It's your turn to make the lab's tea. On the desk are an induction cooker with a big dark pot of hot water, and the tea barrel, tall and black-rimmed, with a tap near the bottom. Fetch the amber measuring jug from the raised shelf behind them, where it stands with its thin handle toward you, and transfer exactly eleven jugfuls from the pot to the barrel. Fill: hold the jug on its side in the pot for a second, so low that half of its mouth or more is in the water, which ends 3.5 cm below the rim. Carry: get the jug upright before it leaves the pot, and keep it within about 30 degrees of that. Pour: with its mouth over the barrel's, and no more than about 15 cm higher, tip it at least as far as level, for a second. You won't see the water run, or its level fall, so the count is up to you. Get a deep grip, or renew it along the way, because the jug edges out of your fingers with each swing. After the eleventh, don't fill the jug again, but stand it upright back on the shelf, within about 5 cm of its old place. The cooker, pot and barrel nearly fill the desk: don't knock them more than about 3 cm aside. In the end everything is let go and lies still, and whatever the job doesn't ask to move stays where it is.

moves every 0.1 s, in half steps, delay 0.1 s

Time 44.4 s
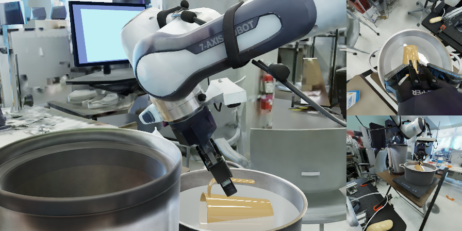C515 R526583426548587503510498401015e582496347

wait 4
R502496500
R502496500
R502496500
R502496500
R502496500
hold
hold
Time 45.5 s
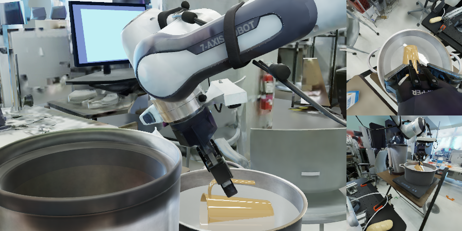C515 R527583426548587503510498401015e582496348

hold
hold
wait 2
R506492501499500516490
R514484501499500532490
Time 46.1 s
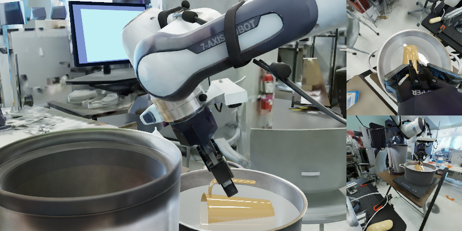C515 R526583426547588504511499401015e585493348

R522478496496500546490
R533470487491500551490
R540470480489498555490
R540476476489496555490
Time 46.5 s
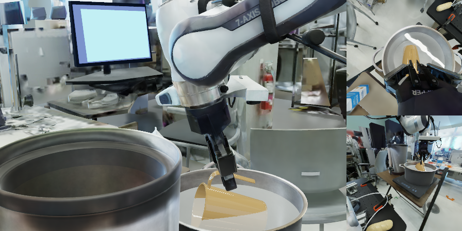C515 R528580429524597503510501400015e596482347

R537482473491494555490
R534488475491494555490
R530492479493494556490
R528494484493494556490
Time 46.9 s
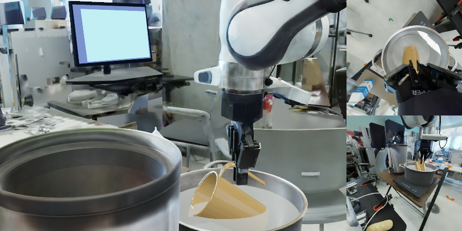C515 R532579427495600499510499401015e609470344

R523496490495494556490
R521496494495494556490
R516498497497494556490
R512498499497494558490
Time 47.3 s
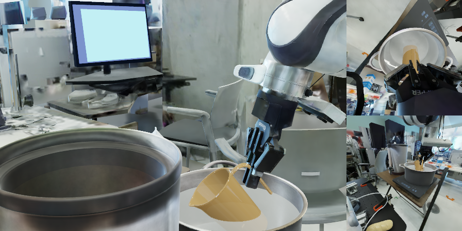C515 R536580425467594495511498401015e620465343

R504482498497494558490
R496468498499494558490
R483428490499496558490
R473396483500496560490
